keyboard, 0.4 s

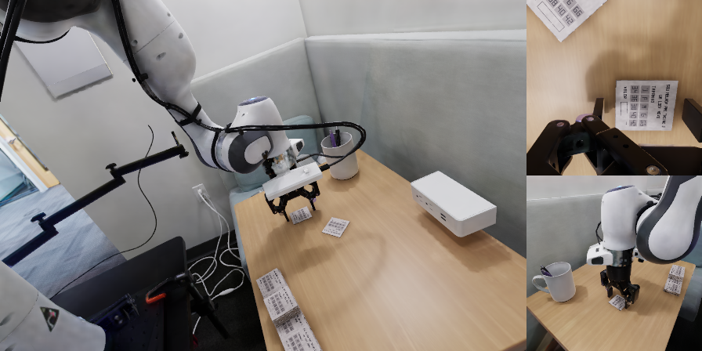R -83 493 593, 0 100 0, -99 0 -17, 74. Camera 503, -19 49 85, 93 37 0

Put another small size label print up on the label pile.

> r5 s1 x36
